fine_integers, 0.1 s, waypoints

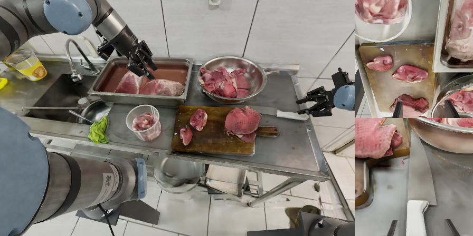R 487 -356 326, 7 74 -67, 99 -10 0, 55. L 403 243 544, 4 -46 -89, 100 5 2, 51. Camera -51 21 919, 56 19 -81, 20 -98 -10
48723,-35610,32609,-18267,-16485,-8067,5546,40284,24335,54365,19006,19835,-4435,5076

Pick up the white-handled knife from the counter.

48766,-35664,32659,-18245,-16441,-8166,5568,34612,16048,55765,19040,19198,-5373,5128
